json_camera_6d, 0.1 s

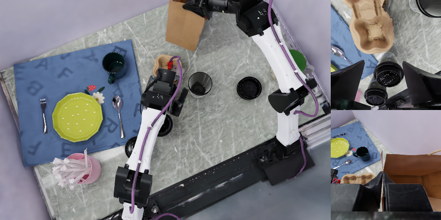R 63 -319 1022, -89 -22 39, 31 -93 18, 3. L -6 -24 1205, 12 -14 98, 93 35 -7, 87. Camera 1309, -1 -21 -98
{"right": {"position": [0.063, -0.319, 1.022], "rotation": [-0.324, -0.286, -0.902, 0.309, -0.933, 0.185], "gripper": 0.003}, "left": {"position": [-0.006, -0.024, 1.205], "rotation": [0.336, -0.926, -0.174, 0.934, 0.352, -0.068], "gripper": 0.087}}

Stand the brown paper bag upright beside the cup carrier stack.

{"right": {"position": [0.074, -0.324, 1.023], "rotation": [-0.292, -0.373, -0.881, 0.493, -0.848, 0.196], "gripper": 0.000}, "left": {"position": [-0.007, -0.069, 1.213], "rotation": [0.260, -0.900, -0.350, 0.952, 0.299, -0.062], "gripper": 0.087}}
